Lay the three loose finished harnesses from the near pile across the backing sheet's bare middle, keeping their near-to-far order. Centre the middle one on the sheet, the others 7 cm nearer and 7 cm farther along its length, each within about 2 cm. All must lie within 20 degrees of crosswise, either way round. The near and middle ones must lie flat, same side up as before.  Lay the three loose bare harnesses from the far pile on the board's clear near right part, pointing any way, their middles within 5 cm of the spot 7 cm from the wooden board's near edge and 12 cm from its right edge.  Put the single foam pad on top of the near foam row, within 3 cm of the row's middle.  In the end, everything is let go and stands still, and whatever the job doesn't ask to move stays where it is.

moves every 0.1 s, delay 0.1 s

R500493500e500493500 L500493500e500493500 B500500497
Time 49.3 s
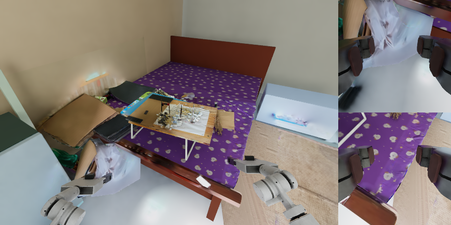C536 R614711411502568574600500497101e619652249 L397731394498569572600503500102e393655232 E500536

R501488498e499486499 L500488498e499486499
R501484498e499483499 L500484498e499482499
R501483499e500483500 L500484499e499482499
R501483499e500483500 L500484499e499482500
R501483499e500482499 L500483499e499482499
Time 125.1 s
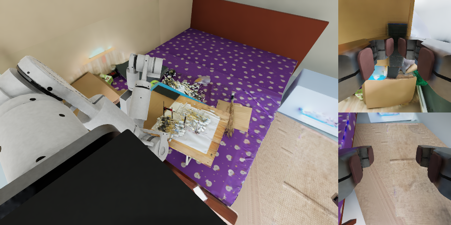C550 R702706280554568550568500427101e592647162 L443700399483598510446499416022e468637321 E545550

hold
hold
hold
hold
hold
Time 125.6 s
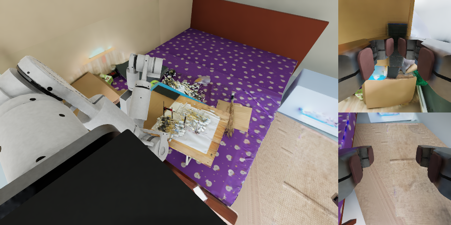C550 R702706280554568550568500427101e592647162 L443700399483598510446499416021e468637321 E545550

hold
hold
hold
hold
hold
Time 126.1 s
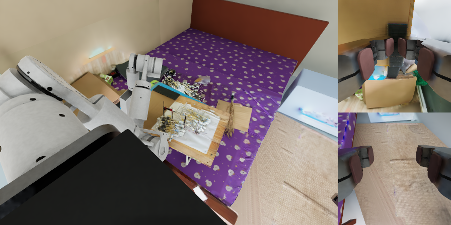C550 R702706280554568550568500427101e592647162 L443700399483598510446499416021e468637321 E545550

hold
hold
hold
hold
hold
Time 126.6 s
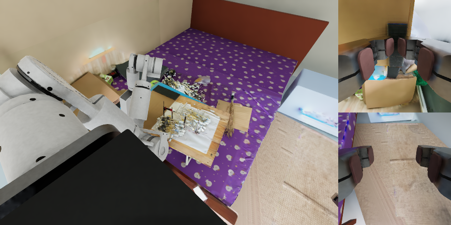C550 R702706280554568550568500427101e592647162 L443700399483598510446499416021e468637321 E545550

hold
hold
hold
hold
hold
hold
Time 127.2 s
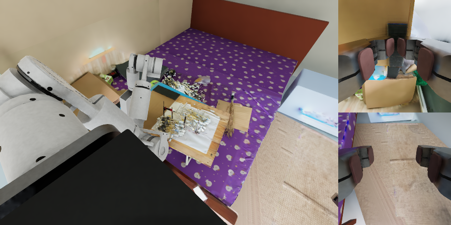C550 R702706280554568550568500427101e592647162 L443700399483598510446499416021e468637321 E545550

hold
hold
hold
hold
hold
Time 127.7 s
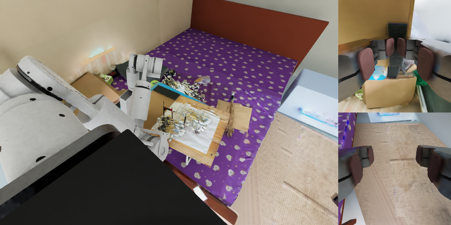C550 R702706280554568550568500427101e592647162 L443700399483598510446499416021e468637321 E545550

hold
hold
hold
L499493508501500500513
L498486516501500500513
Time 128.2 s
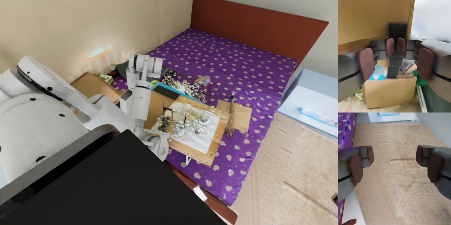C550 R702706280554568550568500427101e592647162 L443699399483598510446499416026e467636323 E545550

L496484527499500498518
L495484534497500495515
L493486539495500492518
L493489541494500490512
L494491535496500492511
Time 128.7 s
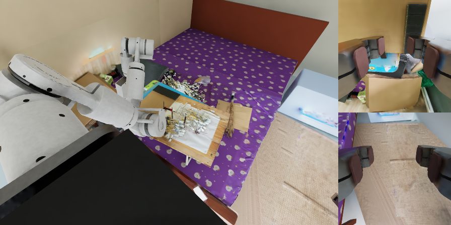C550 R702706280554568550568500427101e592647162 L441693413490599506446499416059e465630341 E545550

L495492527497500494507
L496495514498500497500
L498499504
hold
hold
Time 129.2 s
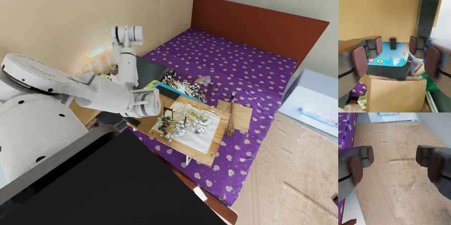C550 R702706280554568550568500427101e592647162 L439690424499600501446500416070e459622357 E545550

hold
hold
hold
hold
hold
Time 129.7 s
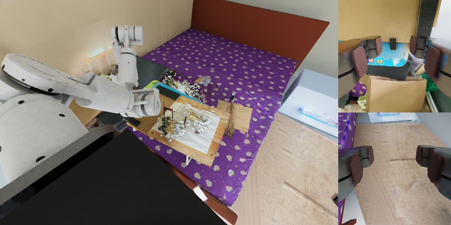C550 R702706280554568550568500427101e592647162 L439690424499600501446500416070e459622357 E545550

hold
hold
hold
hold
hold
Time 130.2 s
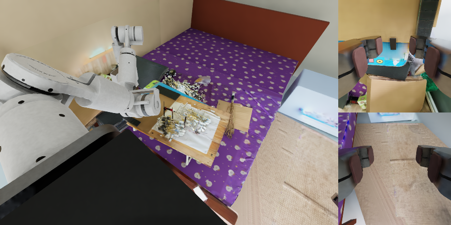C550 R702706280554568550568500427101e592647162 L439690424499600500446500416070e459622357 E545550

hold
hold
hold
hold
hold
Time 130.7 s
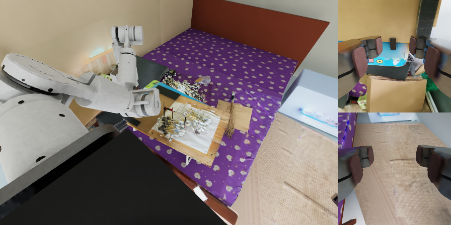C550 R702706280554568550568500427101e592647162 L439690424499600500446500416070e459622357 E545550

hold
hold
hold
hold
hold
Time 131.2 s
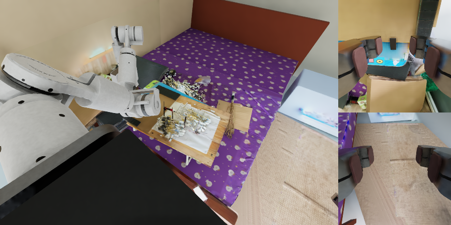C550 R702706280554568550568500427101e592647162 L439690424499600500446500416070e459622357 E545550

hold
hold
hold
hold
hold
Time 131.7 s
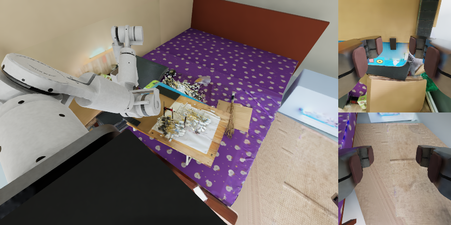C550 R702706280554568550568500427101e592647162 L439690424499600500446500416069e459622357 E545550

hold
hold
hold
hold
hold
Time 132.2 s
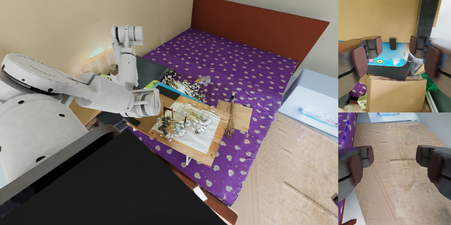C550 R702706280554568550568500427101e592647162 L439690424499600500446500416070e459622357 E545550

hold
hold
hold
hold
hold
